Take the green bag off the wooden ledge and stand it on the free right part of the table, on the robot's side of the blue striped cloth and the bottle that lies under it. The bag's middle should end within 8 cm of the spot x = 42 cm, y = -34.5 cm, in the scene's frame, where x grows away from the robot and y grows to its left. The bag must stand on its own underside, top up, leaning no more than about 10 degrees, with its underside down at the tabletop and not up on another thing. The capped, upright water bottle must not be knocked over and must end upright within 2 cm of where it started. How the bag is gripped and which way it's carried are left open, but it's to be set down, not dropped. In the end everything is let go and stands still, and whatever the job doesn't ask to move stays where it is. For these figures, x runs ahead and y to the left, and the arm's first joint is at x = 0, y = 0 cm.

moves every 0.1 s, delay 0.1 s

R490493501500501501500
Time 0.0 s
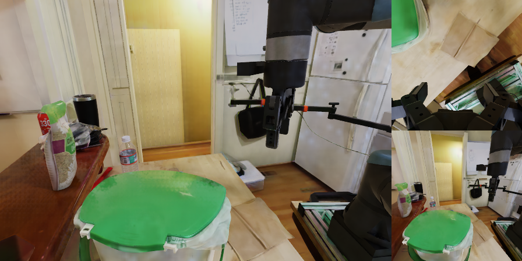C520 R543542348503600498558500581085

R480486502500502501500
R465478504501504502500
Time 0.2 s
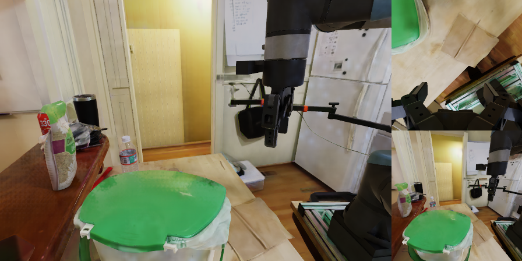C520 R541540348502600498559501581085

R458476505501505502500
R446472506501508504500
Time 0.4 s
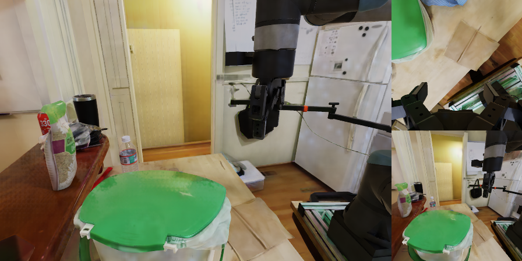C520 R534536349501600498561501580085

R440470506501510504500
R433470507502512506500
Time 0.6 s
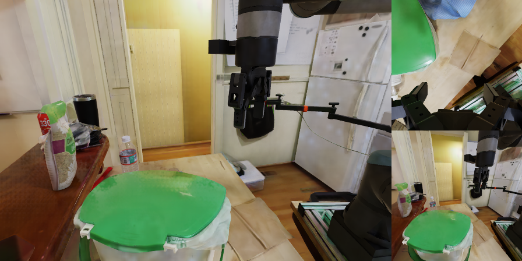C520 R524531350498600499565502576085

R431471507502512506500
R430475508502513507500
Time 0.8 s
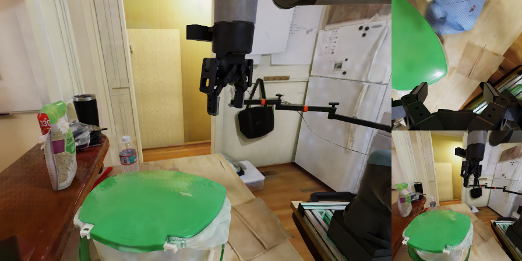C520 R512525352494600501570504571085

R429476508502514506500
R428479508502514507500
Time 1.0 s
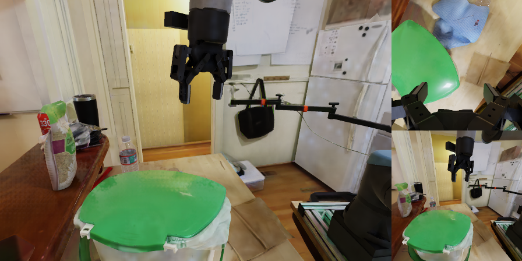C520 R499520353490599502576506565085

R427481508502514507500
R427484508502514507500
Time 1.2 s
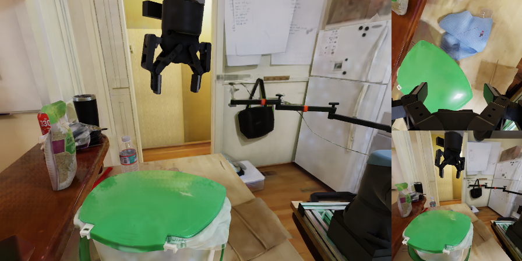C520 R489517355487599504580508560085

R426487508502514506500
R426490508502513505500
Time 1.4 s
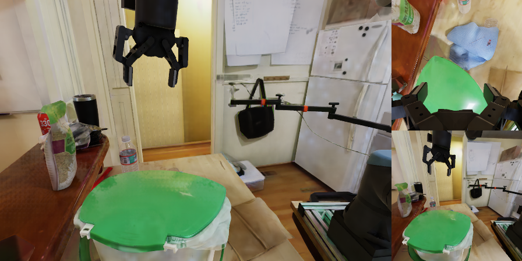C520 R472512357482598508585512551085

R425493508502512505500
R427497508502510504500
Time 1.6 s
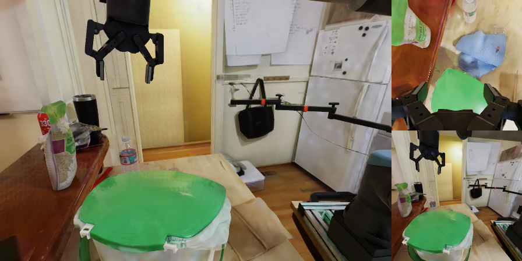C520 R458510358479597511589515544085

R428501508501509504500
R437505507501506502500
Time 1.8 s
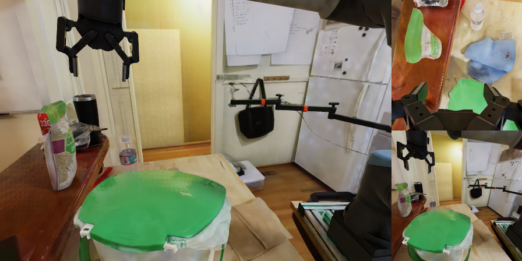C520 R448509360477596513591517539085

R445507506501503501500
R458510504
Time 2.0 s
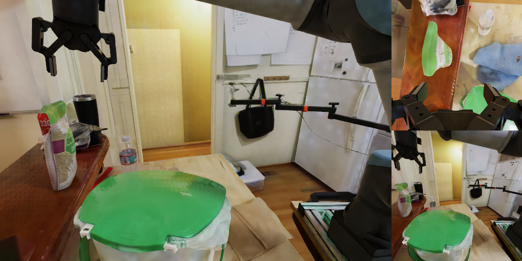C520 R433509362475596515592519535085

R466511503
R482508501
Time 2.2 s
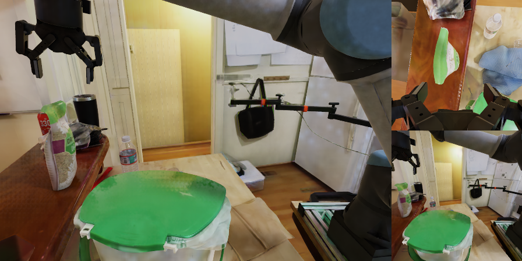C520 R425510363475596515592519535085

R493506500
R500504499
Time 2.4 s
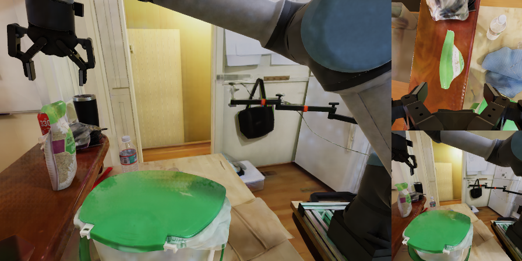C520 R422511363475596515592519535085

R500503499
R500503499
R501503499
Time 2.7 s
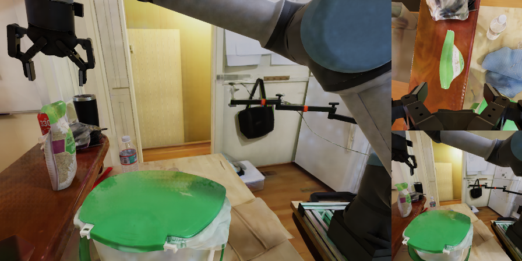C520 R422511363475596515592519535085

R501503499
hold
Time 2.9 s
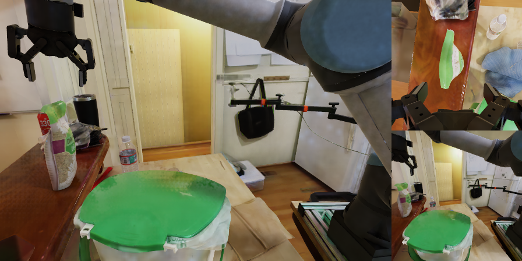C520 R422512363475596515592518535085

hold
hold
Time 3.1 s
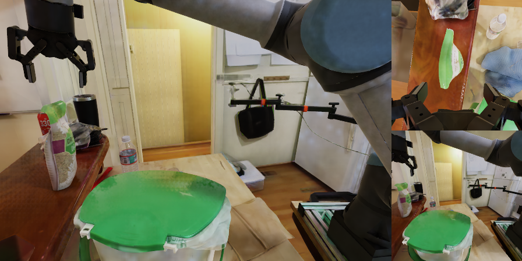C520 R422512363476596515592518535085

hold
R493506503
R487512506500501500500
R481522509501502499500
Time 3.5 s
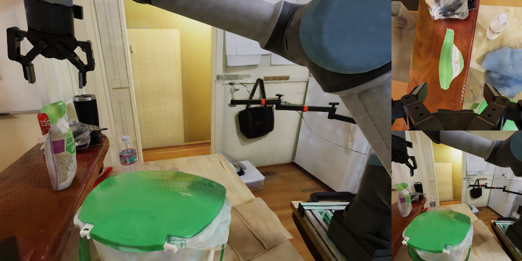C520 R421513363476596515592518535085

R480528511502503497500
R480534512502504496500
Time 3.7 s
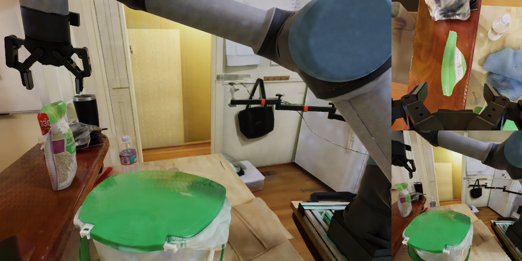C520 R418517365477596516593517533085

R482536511502504496500
R487535509501503498500
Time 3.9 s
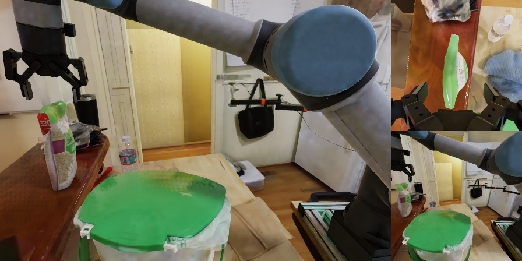C520 R414523367480596518594514531085

R490531508501502498500
R493523506
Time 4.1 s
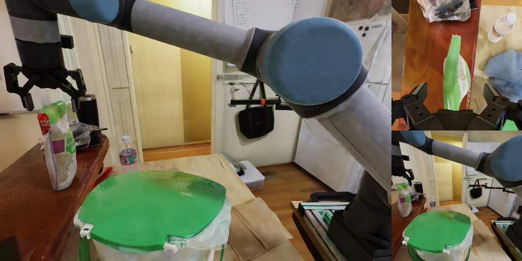C520 R412529368481596519595512530085

R495517505
R498510504
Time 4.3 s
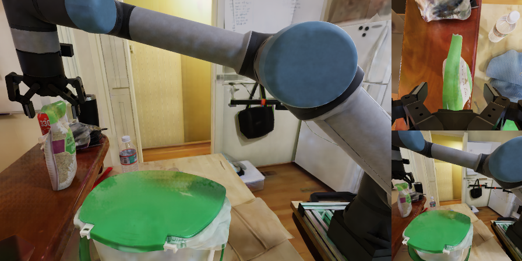C520 R411533369482596519595512529085

R499506503
hold
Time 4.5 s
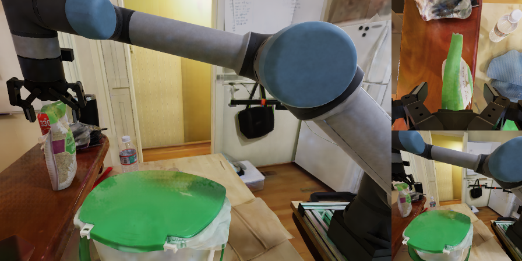C520 R410535369482596519595511529085

hold
hold
R500499501500500501460
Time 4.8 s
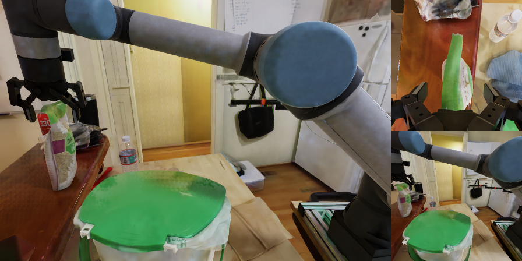C520 R410535369482596519595512529085

R500499501500500500460
R500499501500500500460
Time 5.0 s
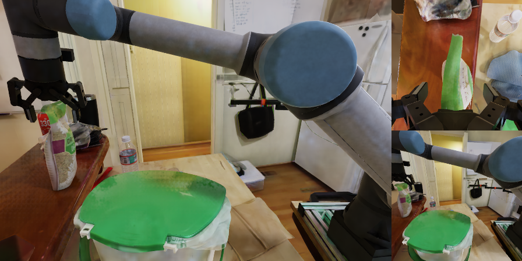C520 R410535370482596520595512529076

R500498500500500500460
R500500500500500500460
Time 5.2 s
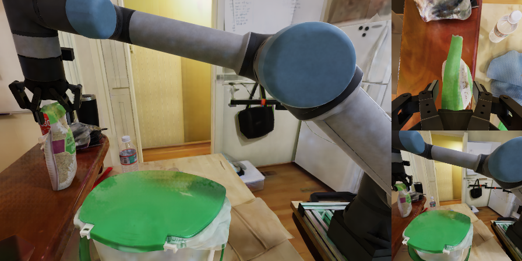C520 R410535370482596519595512529049

R500499500500500500460
R500499500500500500467
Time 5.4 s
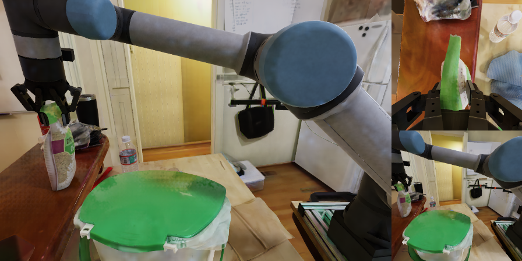C520 R410535370482596519595512529029

R500500500500500500475
R500500500500500500477
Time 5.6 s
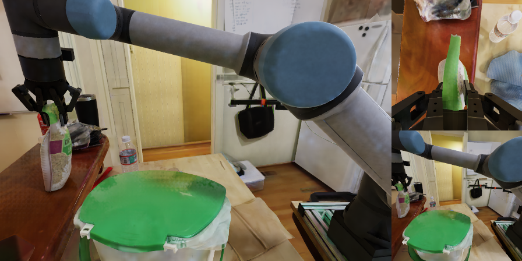C520 R410535370482596519595512529023

R500500500500500500477
R501492500500500500477
R503484501
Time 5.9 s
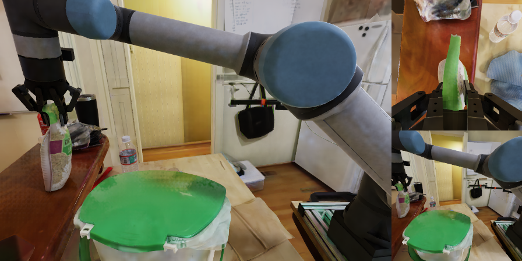C520 R411535370482596519595512529023

R507475504
R510472506
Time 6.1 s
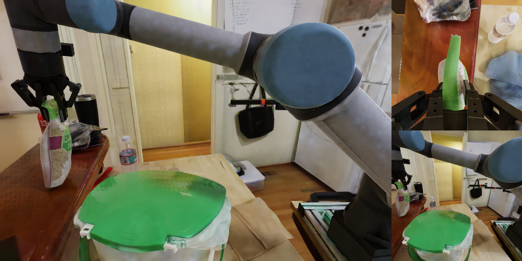C520 R411531370482596519595512529023

R518468512
R525464516
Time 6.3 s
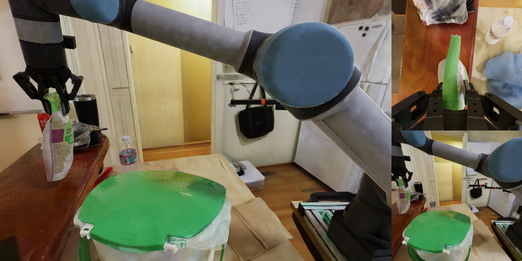C520 R413527371483597519595511529023

R537464523
R544467527
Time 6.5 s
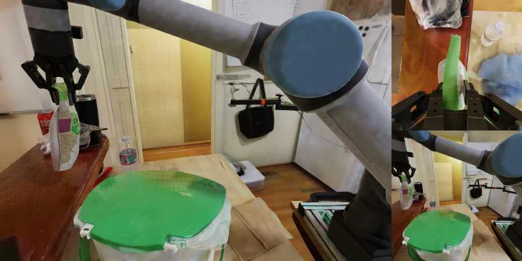C520 R418521374483597519595511529023

R554475533
R558479537501500500490
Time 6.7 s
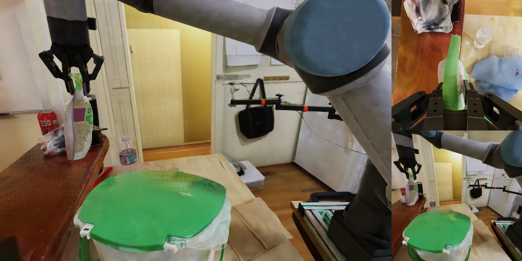C520 R427516379483597519595511529023

R562488539501500499490
R561491539501500498490
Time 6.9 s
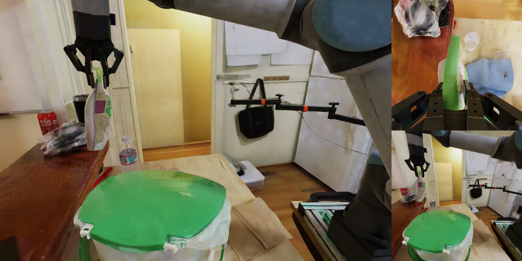C520 R437514386483597520595510529023

R562499539
R562503539501500498490
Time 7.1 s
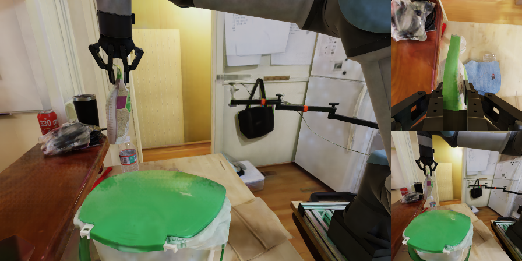C520 R449513393485597520595509529023

R562509539
R560512538501500498490
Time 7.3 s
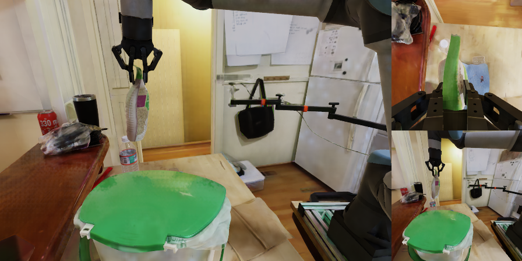C520 R460514400486597520595507529023

R559518538501500498490
R558521537
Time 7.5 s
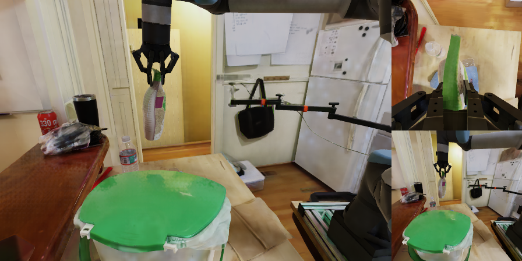C520 R471517407488597521595506529023

R557527536501500498490
R556530535
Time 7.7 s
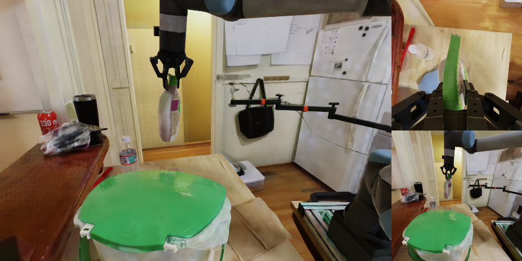C520 R479521412489597521595505529023

R552536533501500498490
R550540532
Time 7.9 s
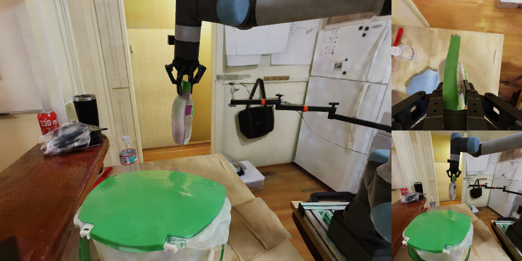C520 R492528420490597522596503529023

R544546528501500498490
R541550525
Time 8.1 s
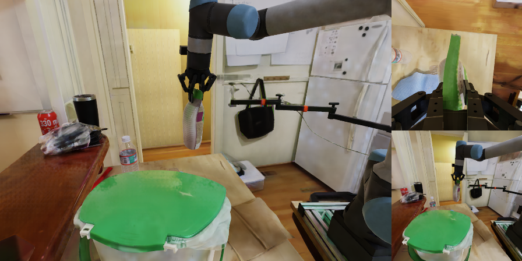C520 R501536426491597522596502529023

R531552519
R525551516
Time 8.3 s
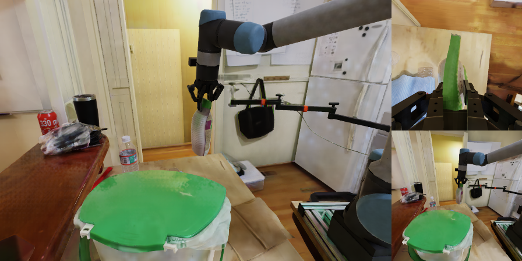C520 R508545430492597522596501529023

R516548510
R512546507
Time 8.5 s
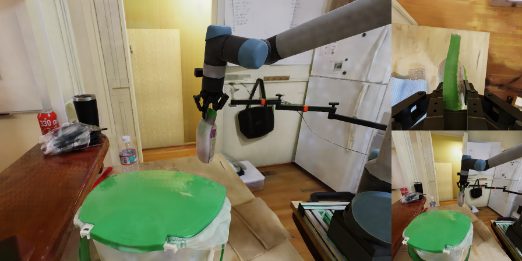C520 R512555433492597522596501529023

R506539504
R503534503
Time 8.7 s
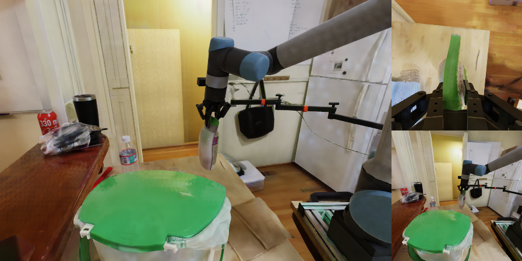C520 R514562434492597523596501529023

R501526501
R501522500
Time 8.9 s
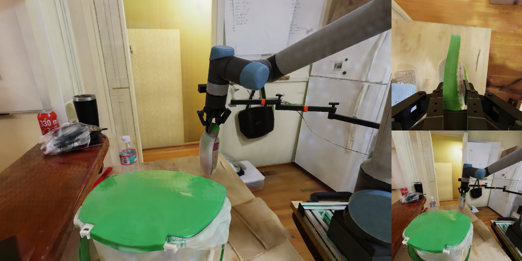C520 R514568434492597523596501529023

R500512500
R500506500
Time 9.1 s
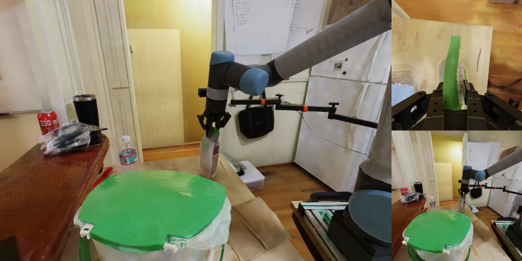C520 R514571434492597523596501529023

hold
hold
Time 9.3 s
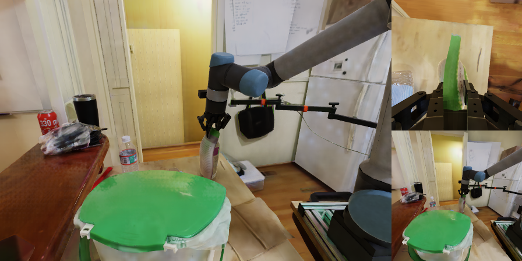C520 R514572434492597523596501529023

R500502500
R500503500
R500504500
R500504500
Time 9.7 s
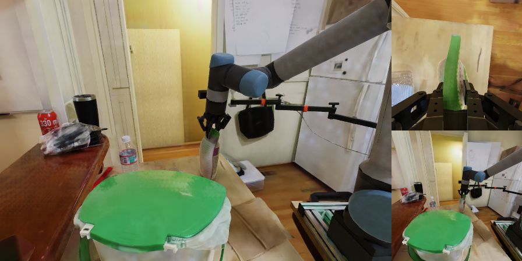C520 R514573434492597523596501529023

R500503500
R500503500
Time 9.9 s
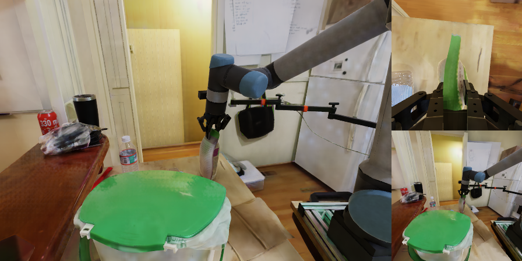C520 R514573434492597523596501529023

R500503500
R500504500
